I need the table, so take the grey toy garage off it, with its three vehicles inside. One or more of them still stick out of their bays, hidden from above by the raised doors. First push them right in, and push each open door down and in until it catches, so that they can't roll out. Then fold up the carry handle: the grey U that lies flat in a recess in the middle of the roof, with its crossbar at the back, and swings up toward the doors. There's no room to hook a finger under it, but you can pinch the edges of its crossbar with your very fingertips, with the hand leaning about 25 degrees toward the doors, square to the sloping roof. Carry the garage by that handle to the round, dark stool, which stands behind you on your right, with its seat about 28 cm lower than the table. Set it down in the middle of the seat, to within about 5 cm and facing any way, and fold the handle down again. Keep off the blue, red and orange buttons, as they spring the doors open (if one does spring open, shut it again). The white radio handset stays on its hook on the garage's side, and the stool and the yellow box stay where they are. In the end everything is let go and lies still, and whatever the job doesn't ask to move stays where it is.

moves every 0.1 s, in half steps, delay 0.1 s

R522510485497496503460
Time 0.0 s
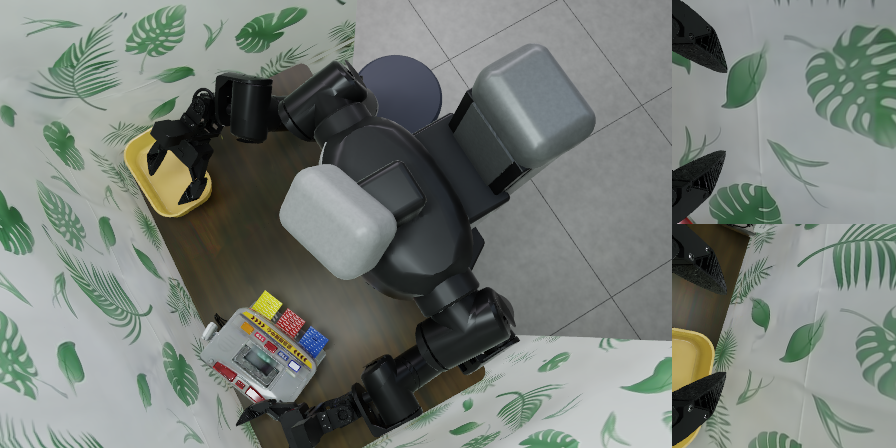C580 R401802320443560444430500571093e511791367 L449800182411527464462498593093e580793248

R544522473494492504460
R571540463492488503460
R583544455489486504460e612440542
R594554458491486500460
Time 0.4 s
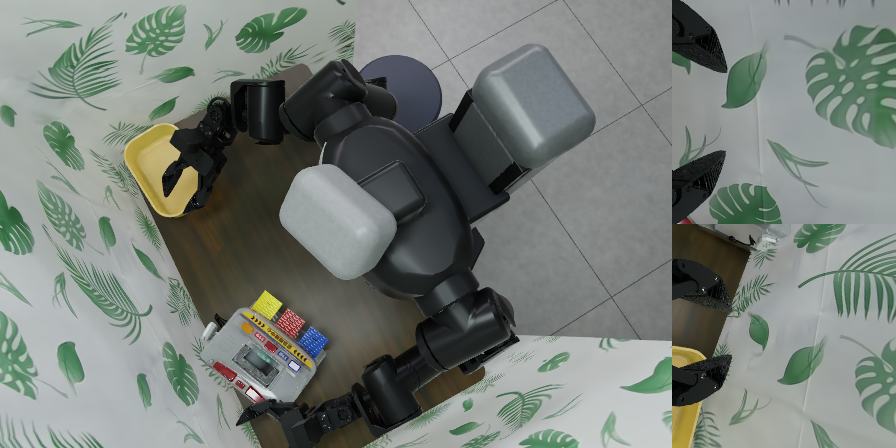C580 R410805313444553436425499566049e525787366 L449800182411527464462498593093e580793248

R598558460493484501460
R597558453490484502470e569428543
R599560453491482500485
R598560451491482500500
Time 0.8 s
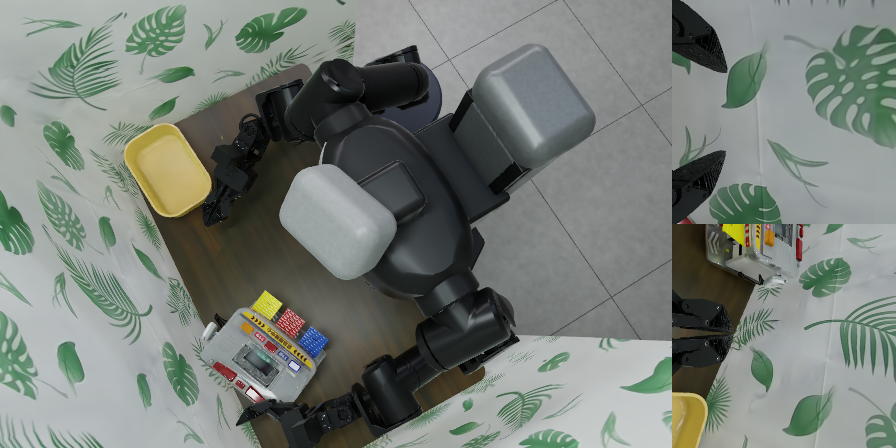C580 R430814301450544425416500555000e542772376 L449800182411527464462498593093e580793248

R593556451490484502500
R591558450490488502500e502468540
R589560451490490502500e486478548
R595566447491486500500
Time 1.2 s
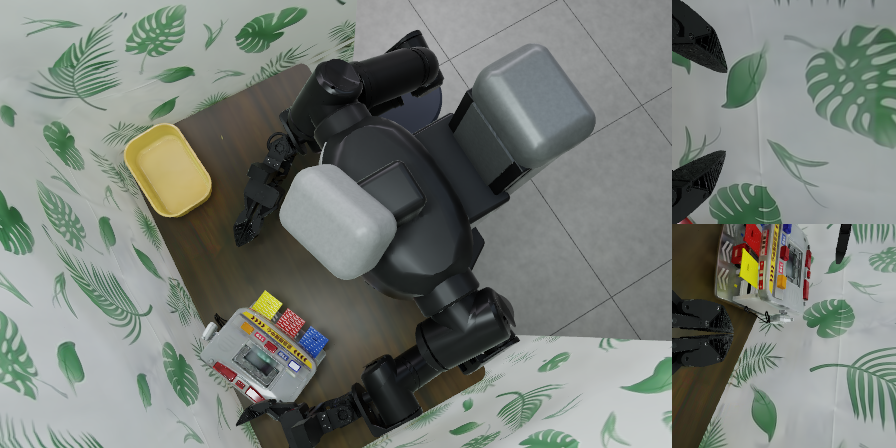C580 R445823292455536419412499548000e546766379 L449800182411527464462498593093e580793248

R587568446491490500500
R576566446490494502500e475522502
R573568447490496502500e463530504
R566564452493494501500
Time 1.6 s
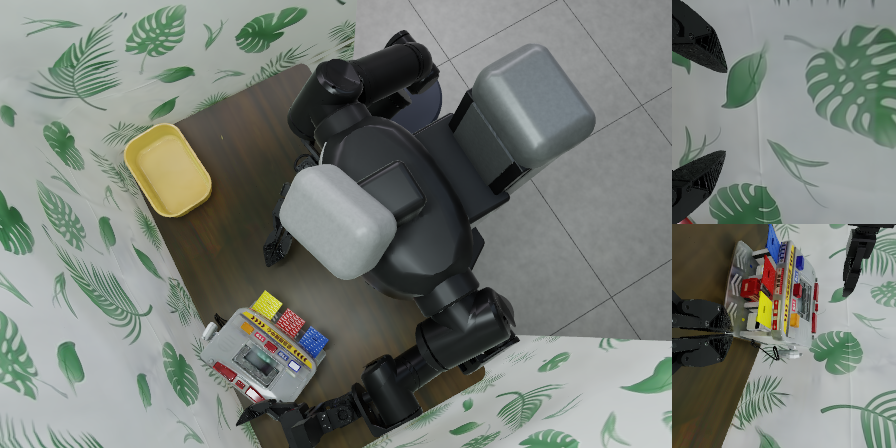C580 R461835281458529414410499543000e543768381 L449800182411527464462498593093e580793248

R555554458493498501500
R532536472e468526499
R523528482e460518517
R513512490
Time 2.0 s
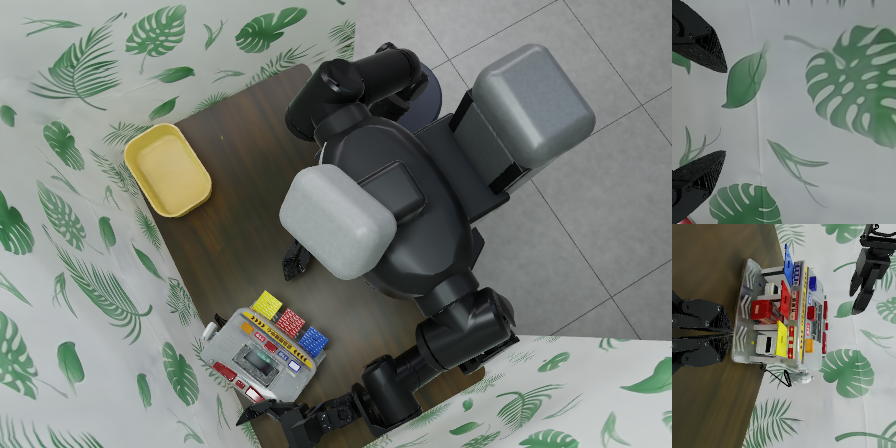C580 R470844274458525413410500543000e538773379 L449800182411527464462498593093e580793248

R509504495
hold
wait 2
R507506475497500501500
R515512450
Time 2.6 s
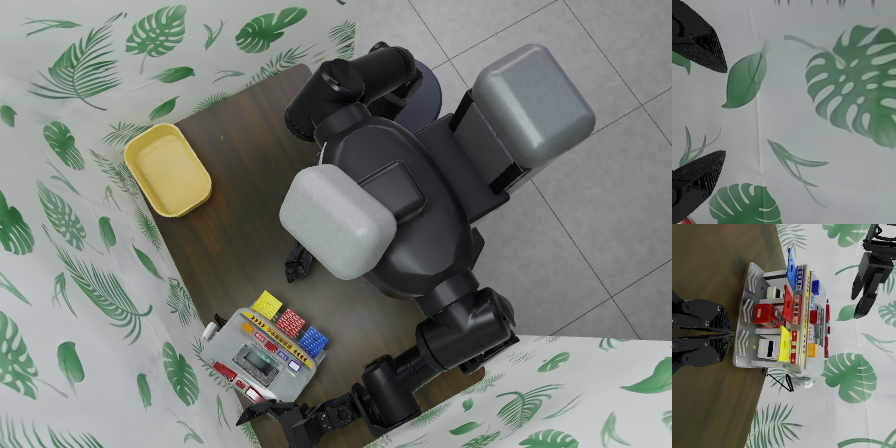C580 R471846272459524412409500542000e534775379 L449800182411527464462498593093e580793248

R520514433496500500500e474532474
R519514430495502502500e464534478
R524516434
R512512431
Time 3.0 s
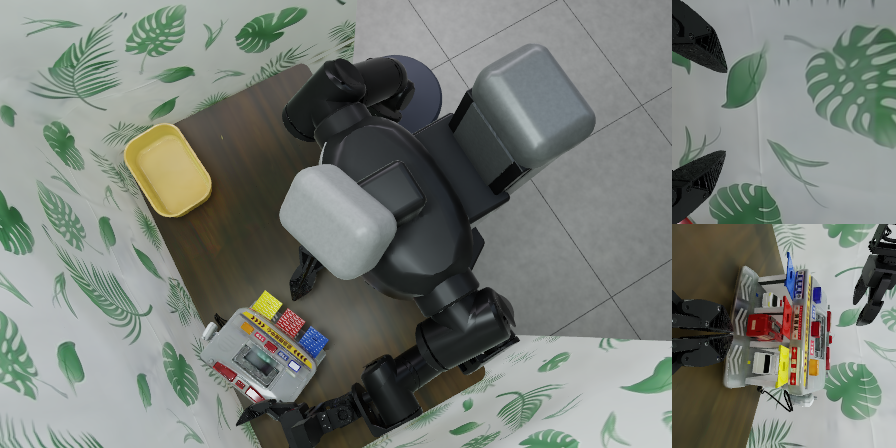C580 R475849259458522412410499543000e530781374 L449800182411527464462498593093e580793248

R498510429497500501500e466534463
R492504448e457528484
R489504456
R476504455
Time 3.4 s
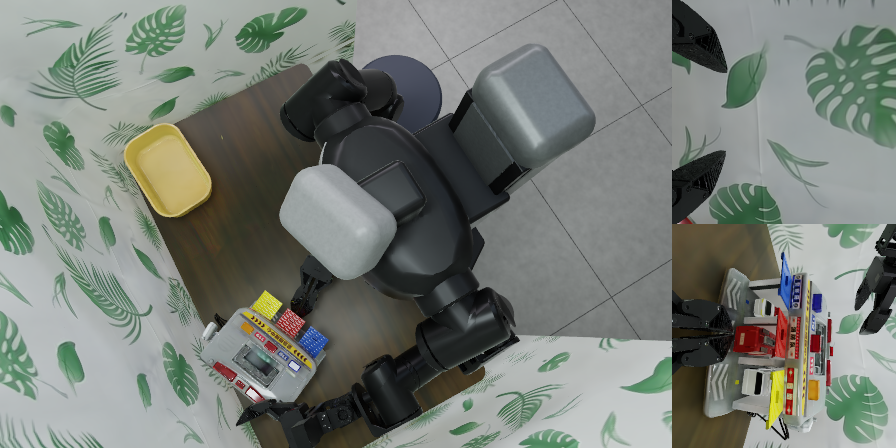C580 R474851248458521412410499543000e524787368 L449800182411527464462498593093e580793248

R467498451e457524479
R466498453e447522486
R470500454
R470500454
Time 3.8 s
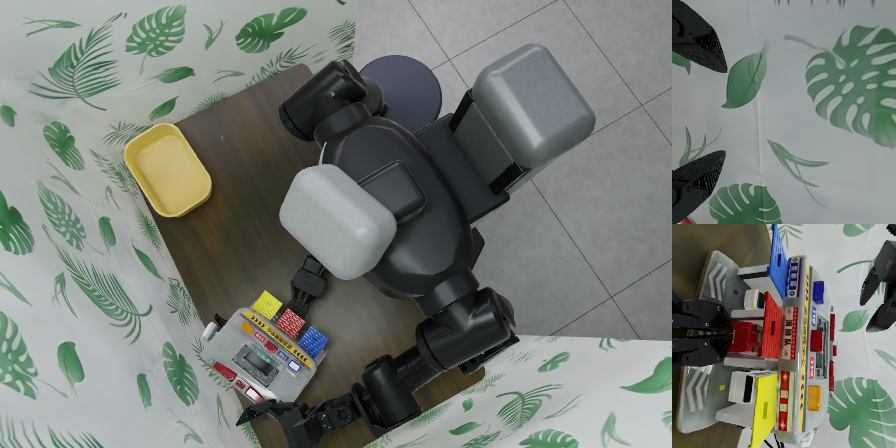C580 R468851240458521412410500543000e518790364 L449800182411527464462498593093e580793248

R481500472
R495498491e480504502
R518498519e485496530
R532492536498498499500
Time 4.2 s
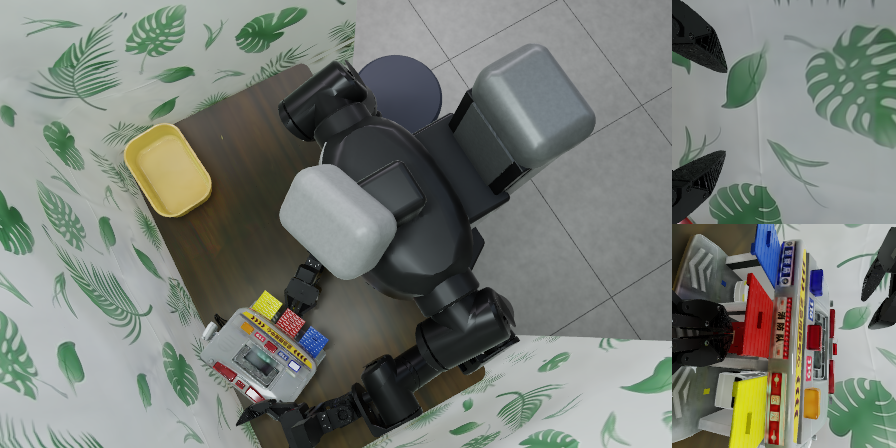C580 R465851236457520412410500544000e514792362 L449800182411527464462498593093e580793248

R546486546496498500500
R549486552495500502500
R544488543e500484539
R548482534495498502500e498486534
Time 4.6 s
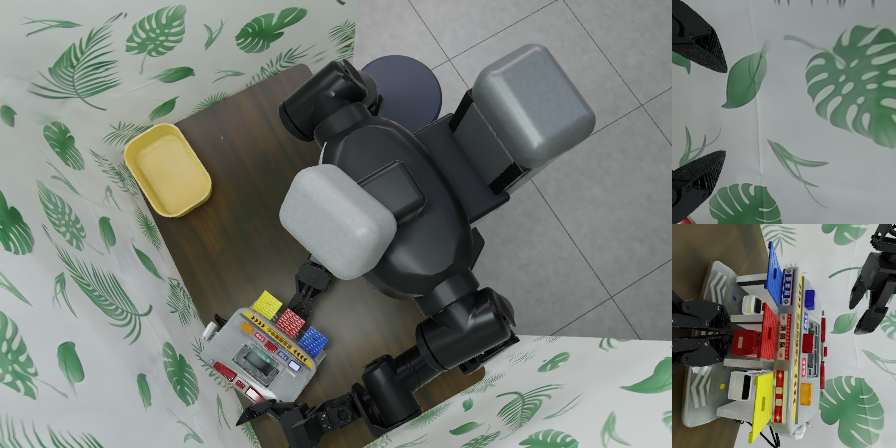C580 R473848245457517411410500543000e516789370 L449800182411527464462498593093e580793248

R556466526489498504500
R557472525492500503500
R564464513489498504500
R570444500482498507500
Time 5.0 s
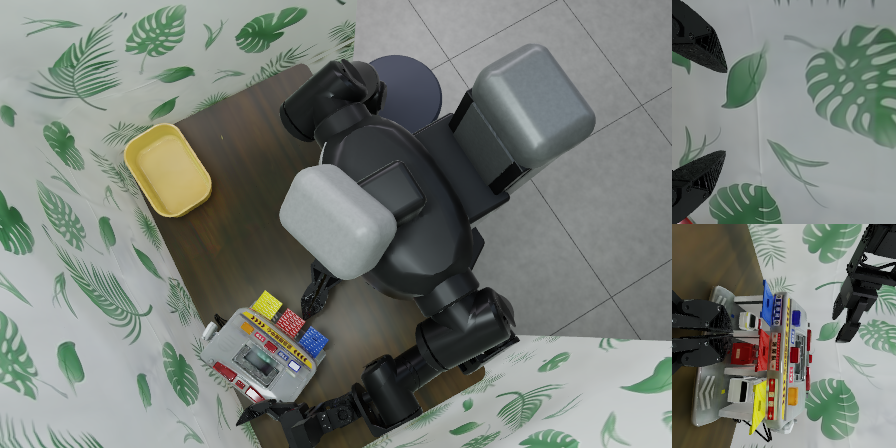C580 R483841250457509410410500543000e518786374 L449800182411527464462498593093e580793248

R561434474479500508500
R550432456479500508500
R524456469487500505500e494510480
R507490490e486506496
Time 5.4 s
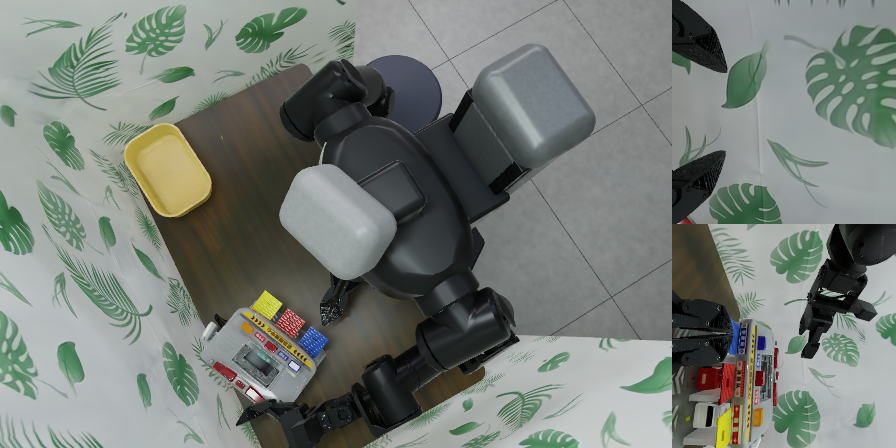C580 R494828246457494410410501543000e521787371 L449800182411527464462498593093e580793248

hold
hold
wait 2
R482502477
R464504452
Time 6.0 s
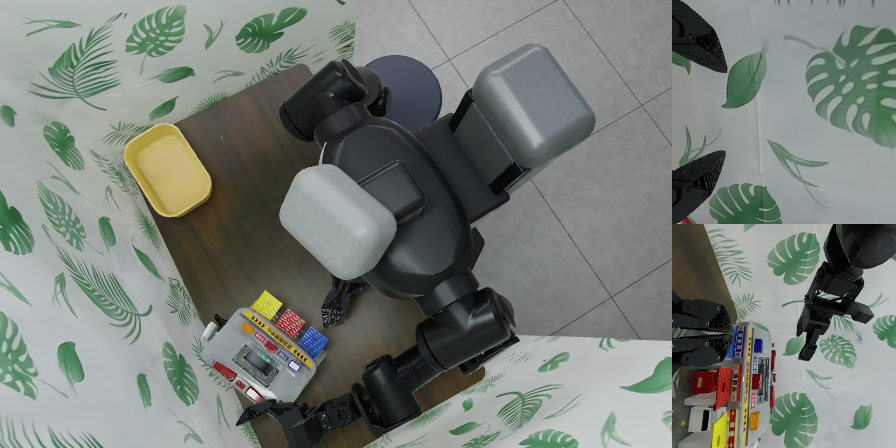C580 R493828244457494410410500543000e519788369 L449800182411527464462498593093e580793248

R464530456510502498500
R477558473518500493500
R491540490511500494500e477508499
R488534488511502494500e471510496
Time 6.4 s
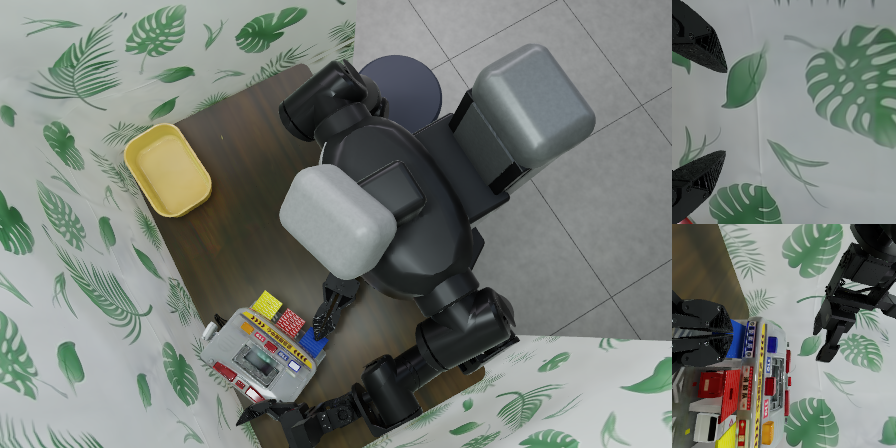C580 R488835237457502410410500544000e518790365 L449800182411527464462498593093e580793248

R492556479518498493500
R481548468514498493500
R470536459511500494500
R464524458508500497500
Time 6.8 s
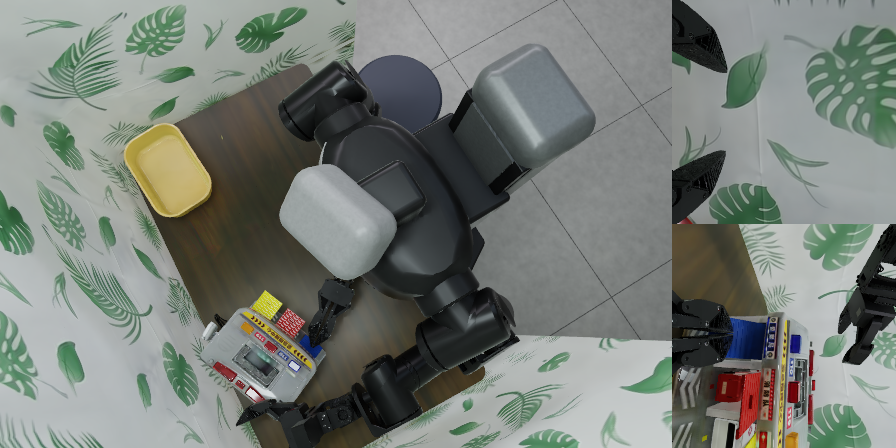C580 R485845232457514411410500543000e514792362 L449800182411527464462498593093e580793248

R465512461e461514470
R478508480e466510483
R497502492
R520496524
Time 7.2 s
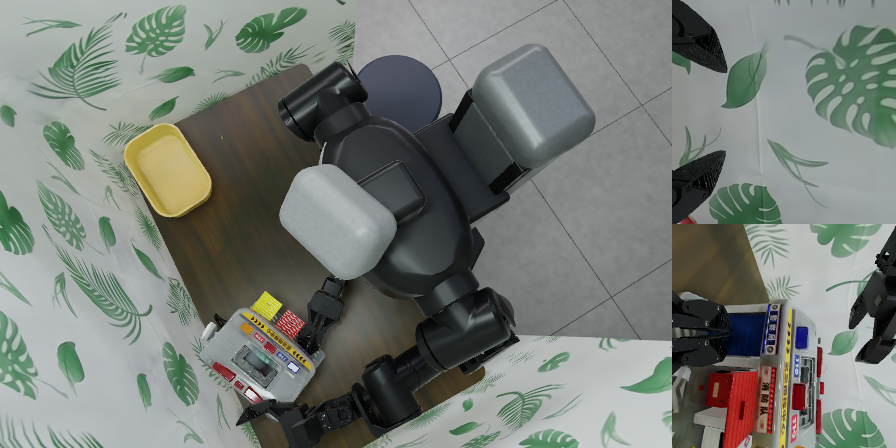C580 R480847226457516411410500543000e510793358 L449800182411527464462498593093e580793248

R536492548499500502500
R532496536
R528490536496500500500
R527472549492500503500e489490541
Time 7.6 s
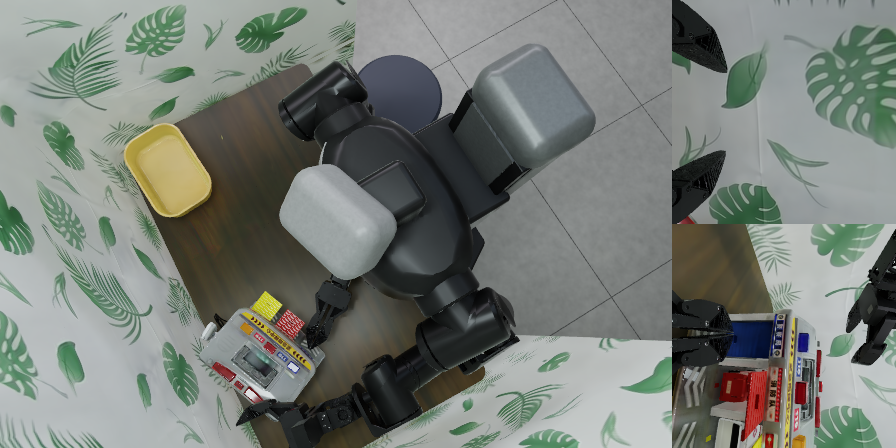C580 R484845233457514411410500544000e511792363 L449800182411527464462498593093e580793248

R537478562494498504500e489486550
R527484538495498502500
R514464548489498506500
R506434572480500511500
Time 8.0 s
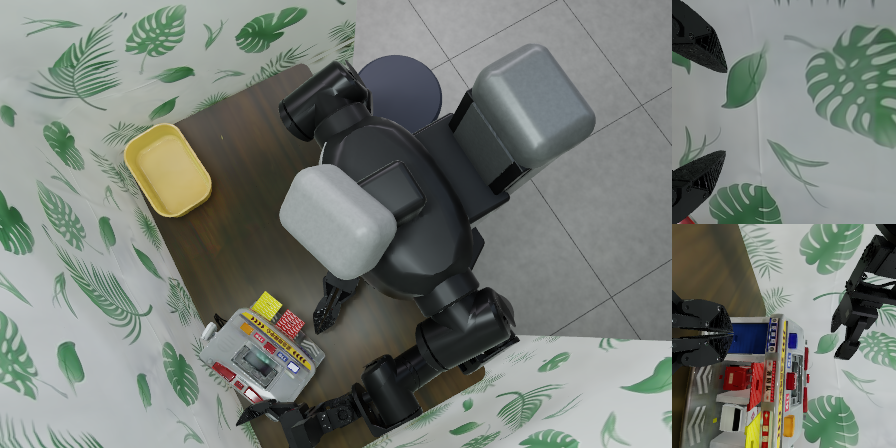C580 R489839242457508410410500543000e510790370 L449800182411527464462498593093e580793248

R470436555480500511500
R434434517481500509500
R418464493489500506500
R433504484502500501500
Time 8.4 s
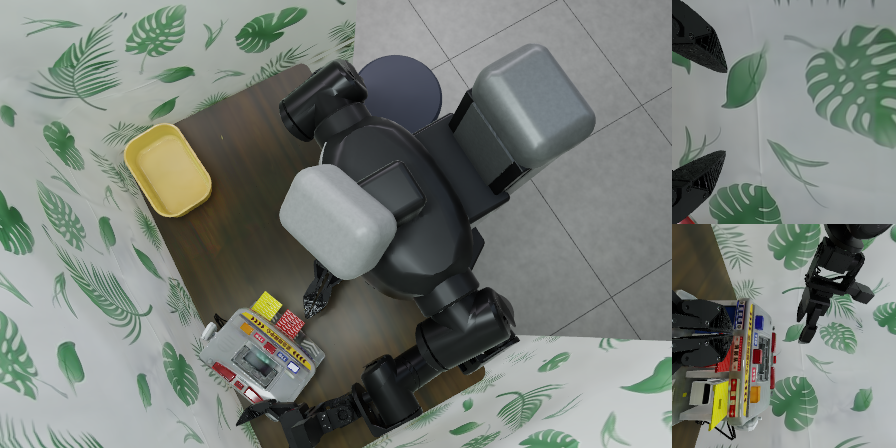C580 R479826250457492410410501543000e504788376 L449800182411527464462498593093e580793248

R463544486513500495500
R482560490519500491500
R488566486521500492500
R486560481519500491500e512506483
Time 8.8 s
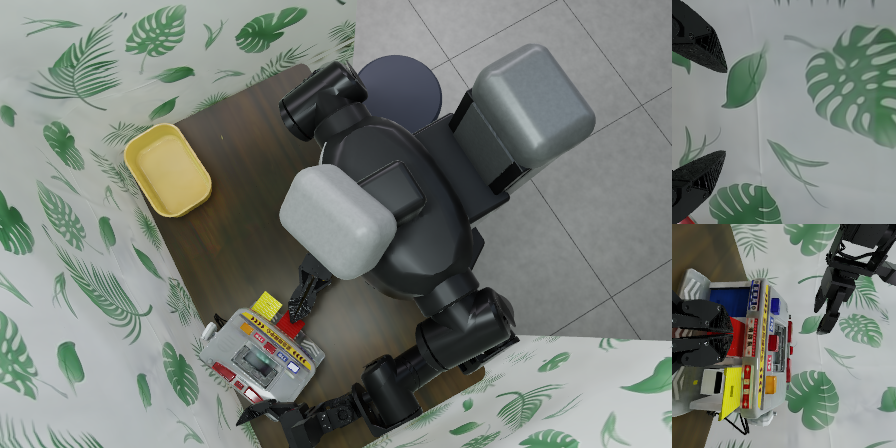C580 R474836248457504410410500543000e501789375 L449800182411527464462498593093e580793248

R477550468514500493500e509510474
R466540463511502494500
R465528461508500497500
R465512461503500499500
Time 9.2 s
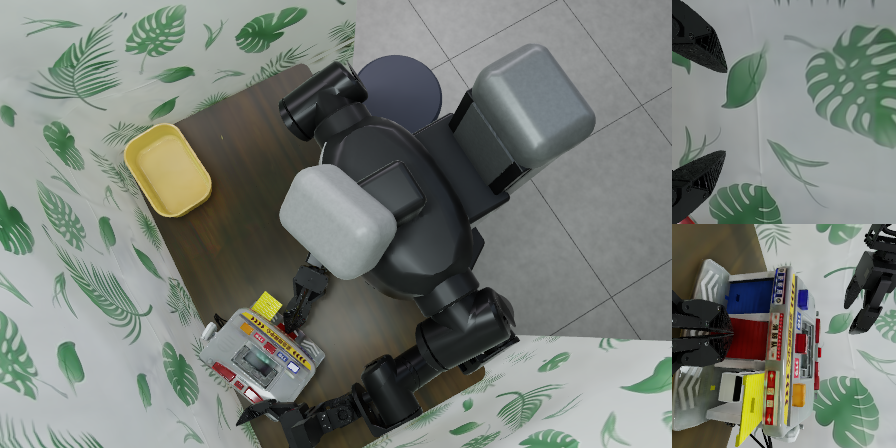C580 R469846241458515411410500543000e502791370 L449800182411527464462498593093e580793248

R479506478
R492502494
R517498525
R536490548497500501500
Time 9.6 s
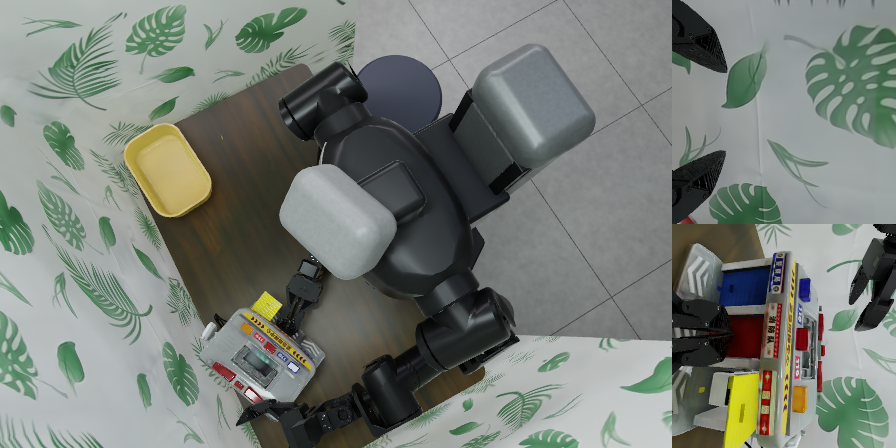C580 R467847238457516411410500543000e501792368 L449800182411527464462498593093e580793248

R530494537
R525492537497500501500
R526476551494500504500
R536478563494500504500
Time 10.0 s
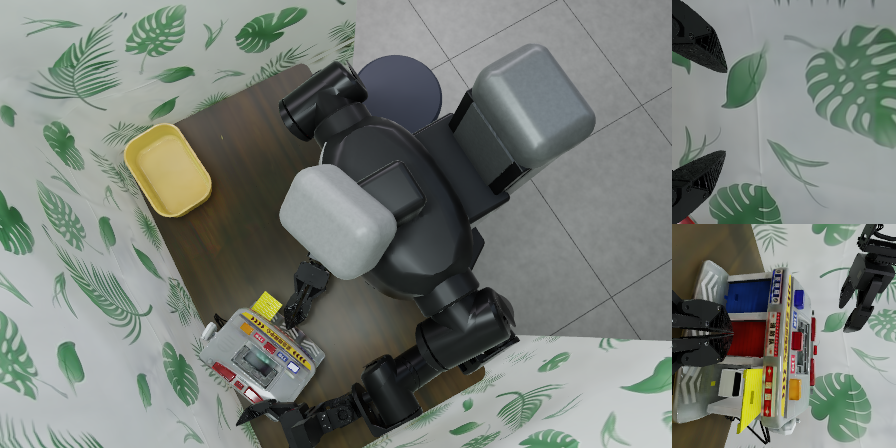C580 R472844246457512411410500543000e503790373 L449800182411527464462498593093e580793248

R523488538
R512466549489500504500
R504432571478500510500
R470436555480498511500
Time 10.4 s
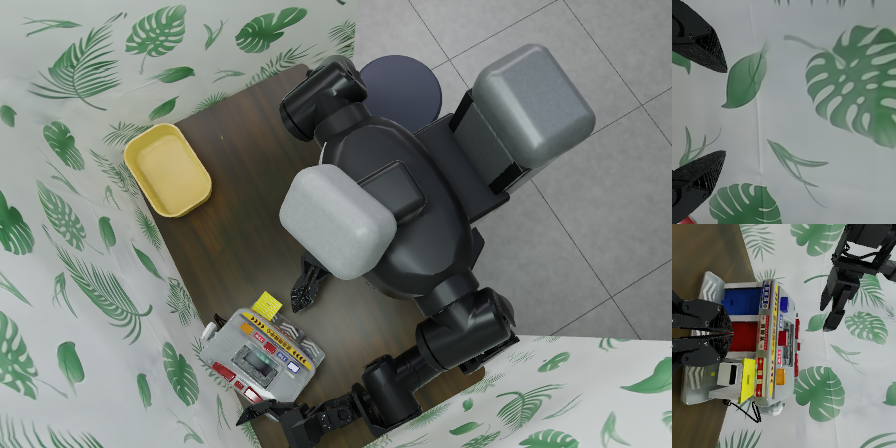C580 R475835257456503410410501544000e503786380 L449800182411527464462498593093e580793248

R433440519483498510500e476496509
R420468494491502507500e479506493
R430506485502502501500
R461542485513500495500
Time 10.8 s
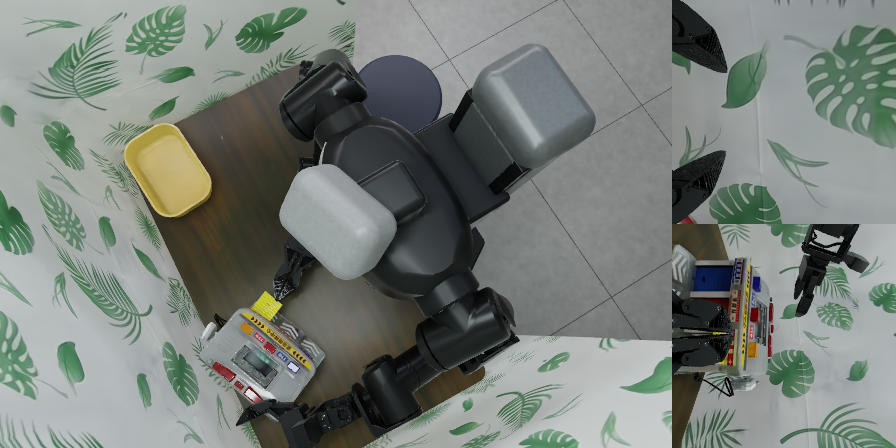C580 R464827260457493410410500543000e499785383 L449800182411527464462498593093e580793248

R480562491518500493500
R490566487519500491500
R486566481520500489500
R479550469517500492500
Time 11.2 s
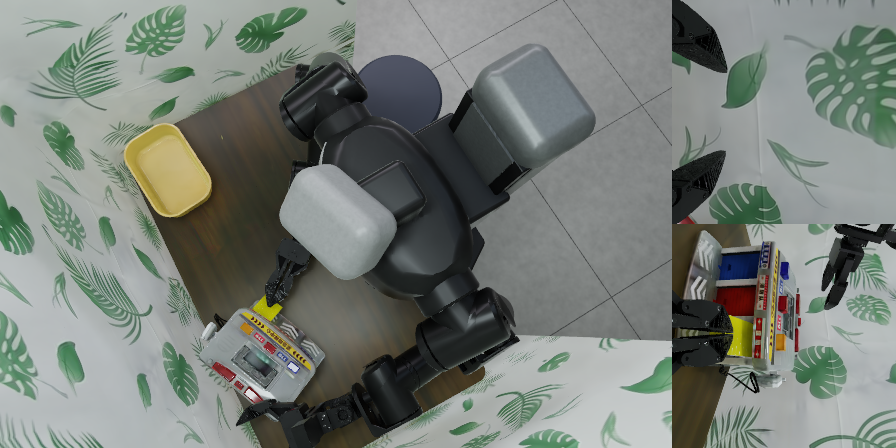C580 R459840258457508410410500543000e497786381 L449800182411527464462498593093e580793248

R470536459511500494500e500516470
R467518455505500498500e500518465
R464512463504502500500
R478506480
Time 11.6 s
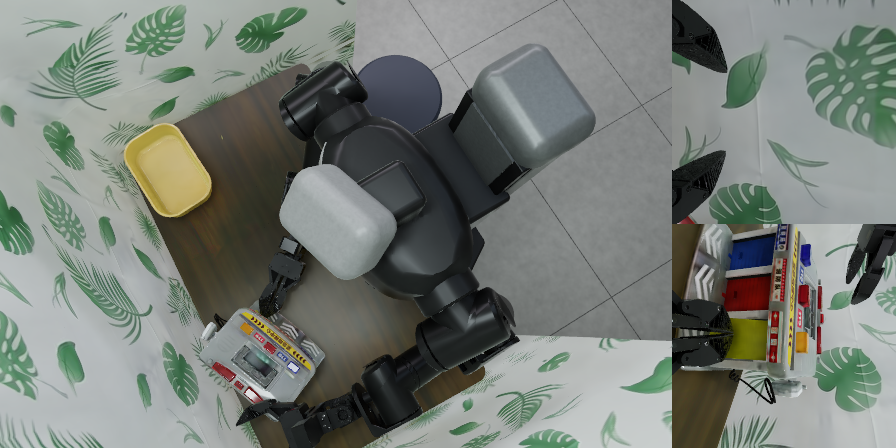C580 R454847250457516411410500543000e496789376 L449800182411527464462498593093e580793248

R492498492
R509492519504496502500
R519486537507492505500
R528472551511486509500
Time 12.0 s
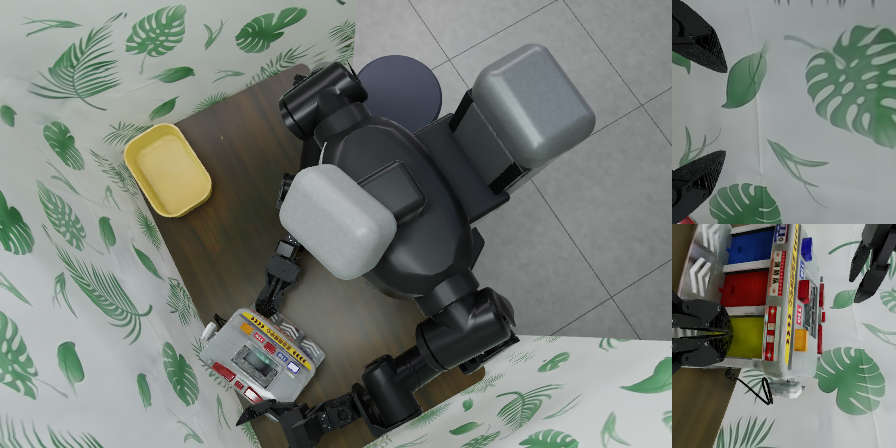C580 R453846250459518411409498542000e495787377 L449800182411527464462498593093e580793248

R534462556518484510500
R529440539517482512500
R524428519516480513500
R514416504516480513500e468450549
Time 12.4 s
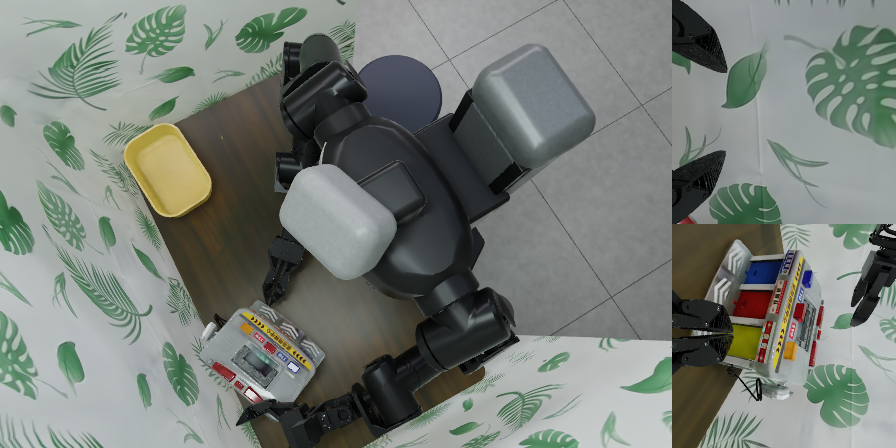C580 R459838259468527409405486529000e489778392 L449800182411527464462498593093e580793248

R513414495518478514500e468454538
R505442493508488508500
R500474496
hold
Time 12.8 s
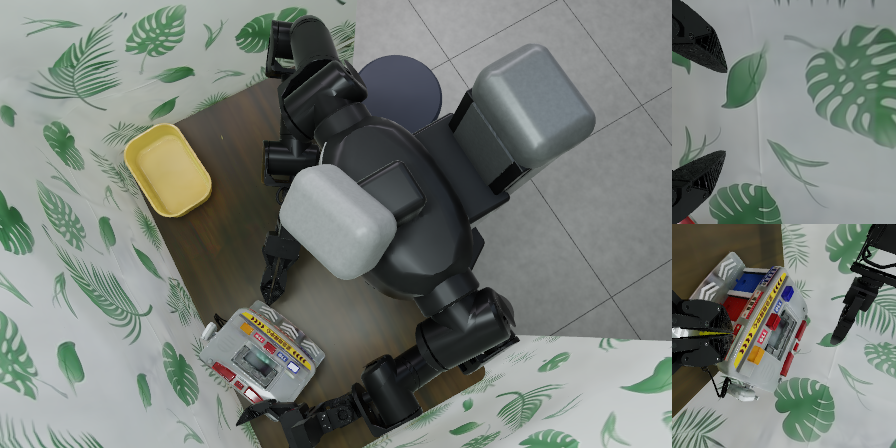C580 R461825259476533409404477517000e484770398 L449800182411527464462498593093e580793248

hold
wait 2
R501480494510490507520
R498460484520480515520
R491436470518476519517
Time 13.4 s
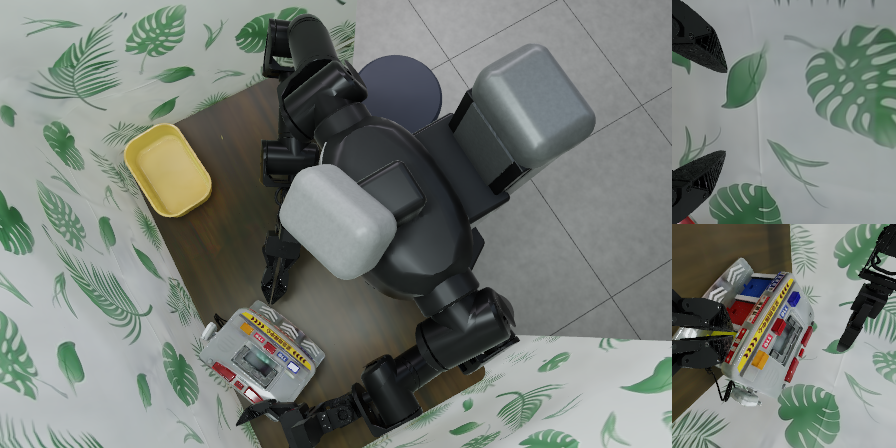C580 R462823258481540410404473508014e480770397 L449800182411527464462498593093e580793248

R490440467520474520507
R491446461520474520500
R490450457520474520500
R491456450518476519500
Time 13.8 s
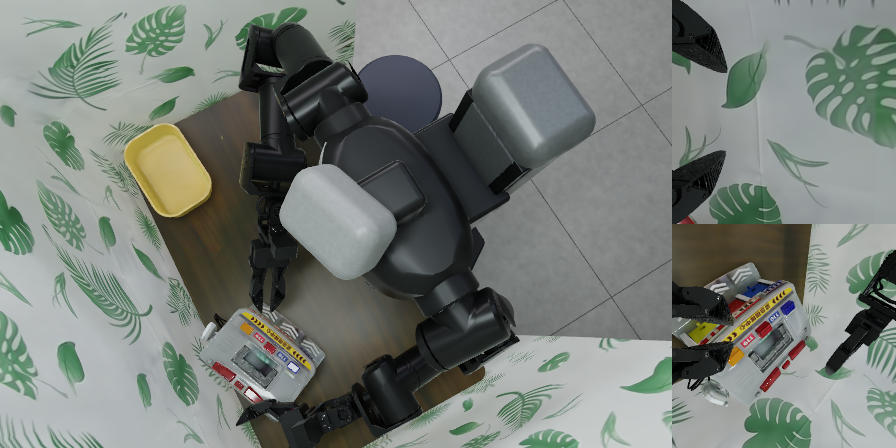C580 R460817253491553416408463487020e470771392 L449800182411527464462498593093e580793248

R489460445518476519500
R492470442519474517500
R490474437518474519500
R485484439522474520500
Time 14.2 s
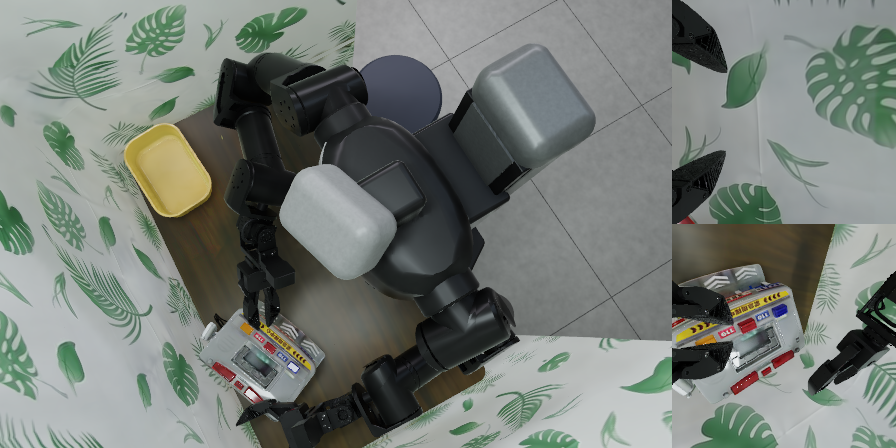C580 R459811244499566425417457464020e455775373 L449800182411527464462498593093e580793248

R486486437522474520500
R479496438522474520500
R479506447521478518500
R481504463512486514500e473474442
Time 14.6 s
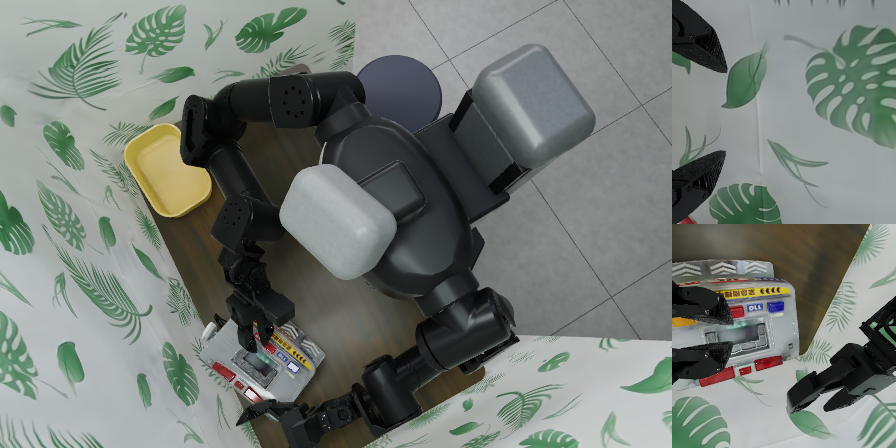C580 R457811231503579439433456440020e439768350 L449800182411527464462498593093e580793248

R485510474507490509500e487486464
R486520481508492506500
R488518482508492506500
R491514485507494505500
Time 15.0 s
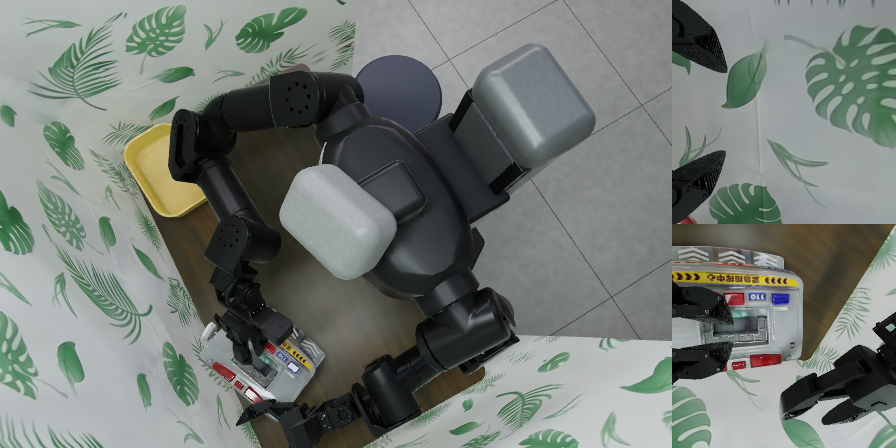C580 R455814227503582443439457434020e436764342 L449800182411527464462498593093e580793248

R492512488505496504500
R491510490505496504500
R493508491503496503500
R493506491502496505500
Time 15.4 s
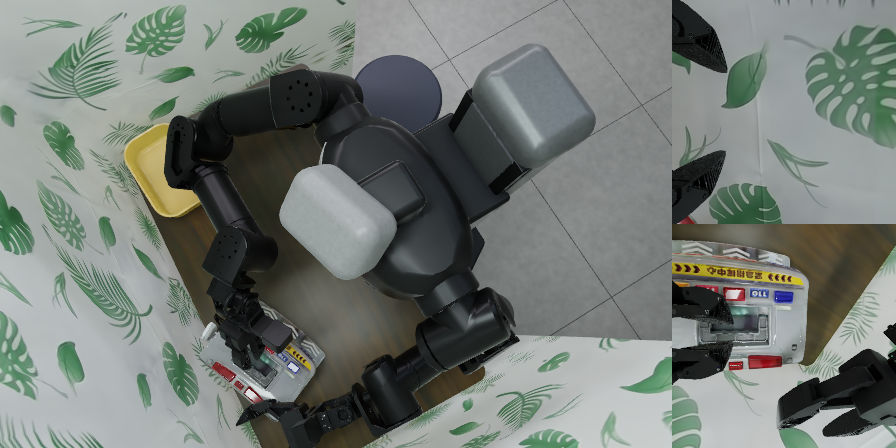C580 R454816225503584446442458430020e435763339 L449800182411527464462498593093e580793248

R493508491503496503500
R495506491503496503500
R493504495
hold
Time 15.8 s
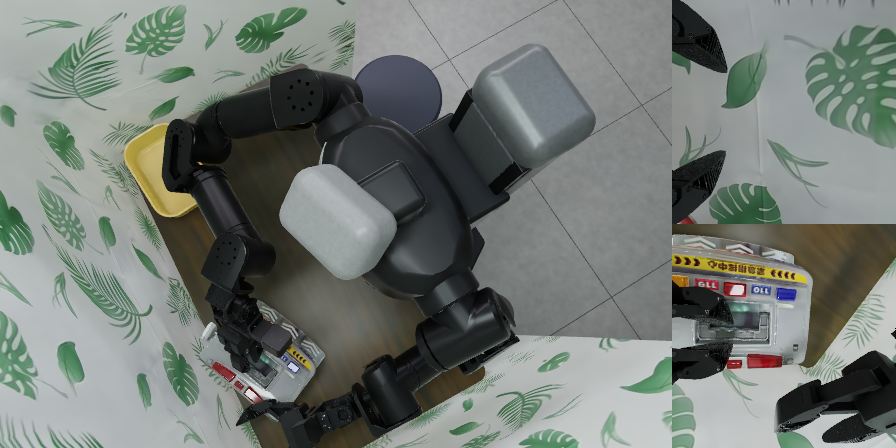C580 R453817224503585448444458428020e434762337 L449800182411527464462498593093e580793248

hold
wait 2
R496506498
R494514498500502500500
R494516498
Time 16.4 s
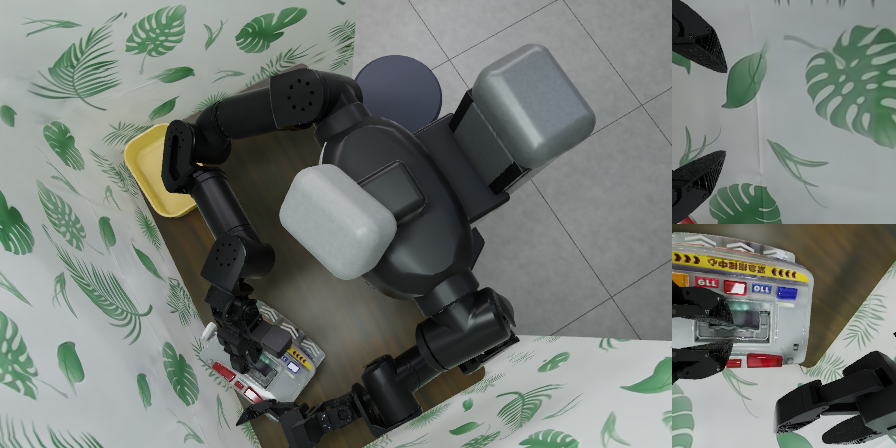C580 R452818223502585447444457429020e434762337 L449800182411527464462498593093e580793248

R497514497
R499510497
R498508499
R501506498
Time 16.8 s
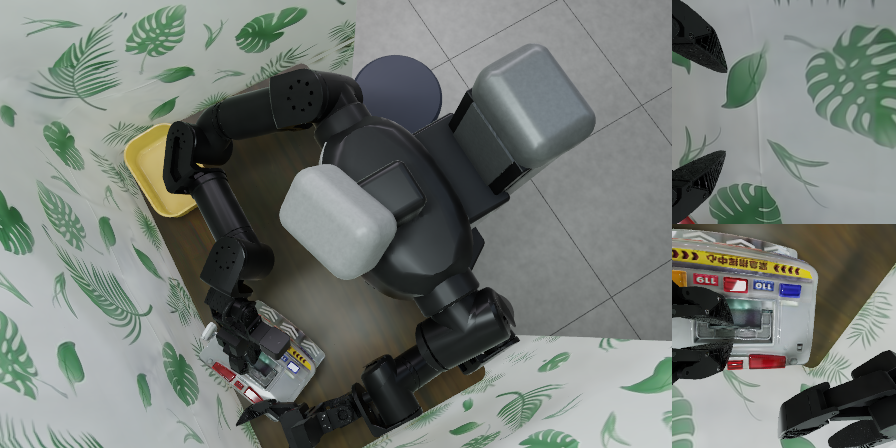C580 R452820223502585448444458429020e435763336 L449800182411527464462498593093e580793248

R499506497
R499508497
R500508500
R502508501
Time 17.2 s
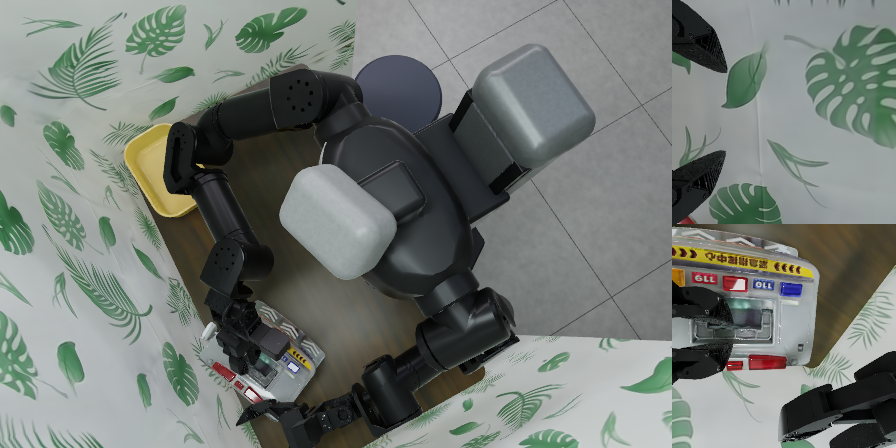C580 R451821223502585448444458429020e435763336 L449800182411527464462498593093e580793248

R502508501
R498504499500500500494
R497500497500500500494
R497500497500502500490
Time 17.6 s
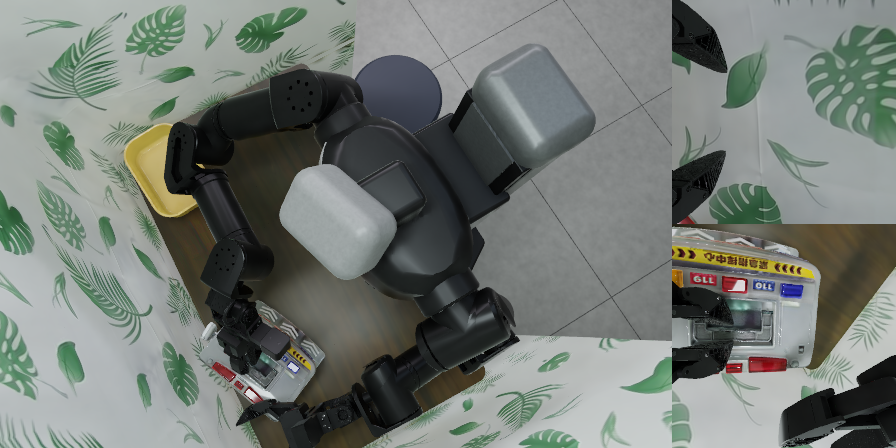C580 R451822222502585448444458429016e435763337 L449800182411527464462498593093e580793248

R498500499500502500491
R503498503493500506492
R506494507484500511495
R507492509481500514495
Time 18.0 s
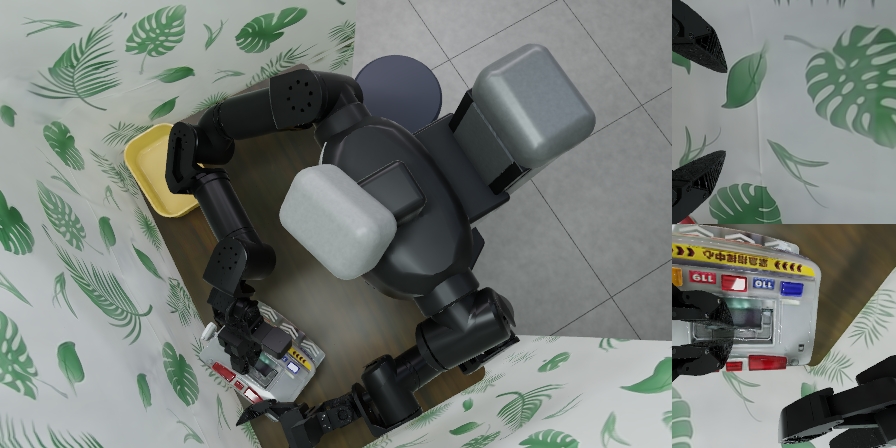C580 R451822222498582443446451431014e436764339 L449800182411527464462498593093e580793248

R509492510484500513504
R509494508484500513500
R510492507484498513500
R508490506484498513500
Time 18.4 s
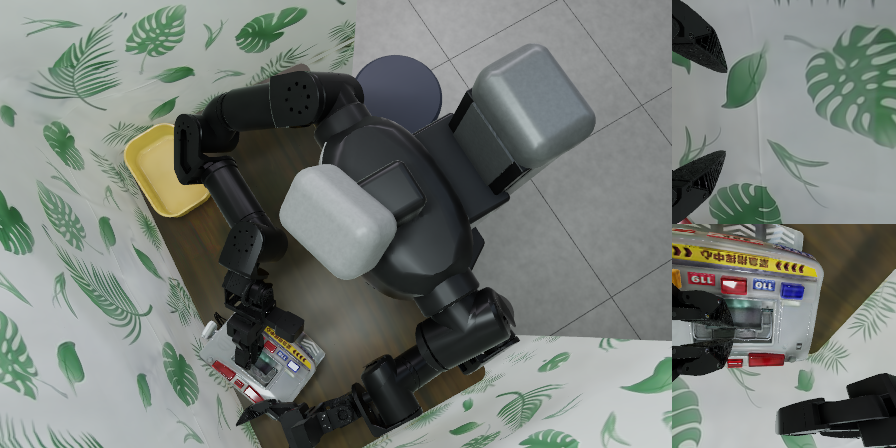C580 R452820224490574433451438438014e438767345 L449800182411527464462498593093e580793248

R507488503481500514500
R506492501488500508500
R504498502
R503498499
